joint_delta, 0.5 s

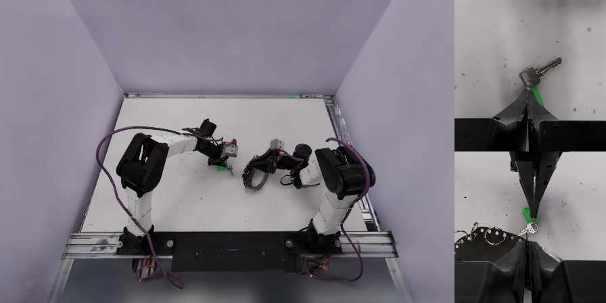R joints 8 108 27 74 -72 -6, 294 -98 91, 16 99 -4, 99 -16 -1, 2. L joints -29 118 75 -26 45 60, 322 13 29, -13 -73 -67, -99 15 2, 2. Camera -110 11 854, 52 -1 -86, -1 -100 0

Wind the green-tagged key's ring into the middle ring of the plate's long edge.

R500500500500500500498 L503499494503508507498
